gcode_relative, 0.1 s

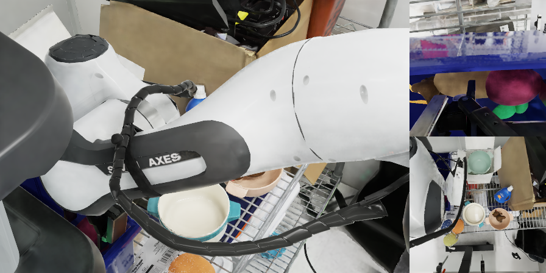R 760 98 105, 0 18 -98, -100 1 0, 71. Camera 352 328 872, 38 -50 -78, -80 -60 0

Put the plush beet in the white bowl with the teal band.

G91 G1 X1.6 Y-0.1 Z-0.5
